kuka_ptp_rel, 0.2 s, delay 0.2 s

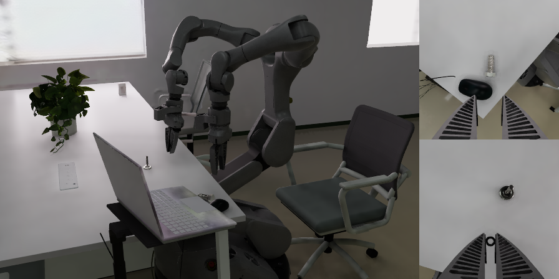R joints 27 -27 -132 -99 160 -33 -43, 486 -80 82, 12 4 -99, 29 -96 0, 17. L joints -57 58 155 -114 -80 62 -24, 414 343 152, 0 0 -100, -77 -64 0, 46. Camera 964 1745 817, -32 -88 -34, -94 34 0

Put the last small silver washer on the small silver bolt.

R: PTP_REL {A1 -2.99, A2 1.33, A3 2.16, A4 8.02, A5 -2.27, A6 -4.31, A7 1.73}
R: GRIP(15.0)
L: GRIP(46.6)
